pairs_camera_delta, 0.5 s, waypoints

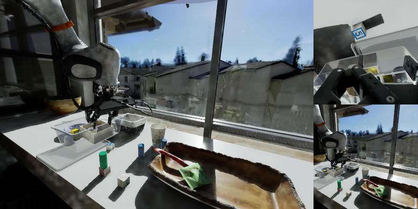R -251 93 625, -26 84 48, -74 15 -65, 67. Camera 389, 2 -98 -22

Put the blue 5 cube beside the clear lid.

position x=-3 y=+39 z=+53 rotation rx=-7.2 ry=-14.3 rz=-11.3 grip=-1
